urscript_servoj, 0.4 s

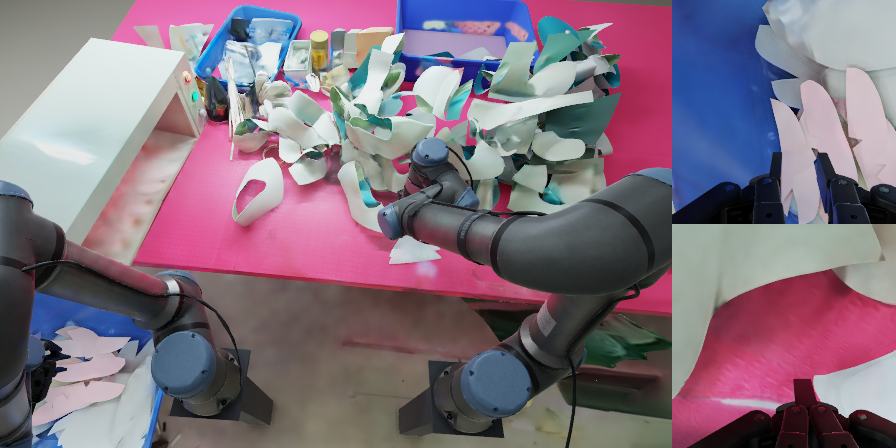R joints -59 -102 -124 -43 89 91, 468 -182 39, 2 0 -100, -87 -48 -2, 0. L joints 27 -106 -135 -41 74 216, 28 711 -37, 34 -6 -94, -93 14 -34, 26. Camera -140 3 1012, 51 2 -86, 6 -100 1
servoj([-1.0294, -1.7732, -2.1650, -0.7504, 1.5585, 1.5888]) # right
rq_move(255) # right
servoj([0.4704, -1.8423, -2.3624, -0.7238, 1.2898, 3.7776]) # left
rq_move(179) # left

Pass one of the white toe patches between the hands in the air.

servoj([-1.0380, -1.7829, -2.1469, -0.7819, 1.5693, 1.6071]) # right
rq_move(254) # right
rq_move(180) # left
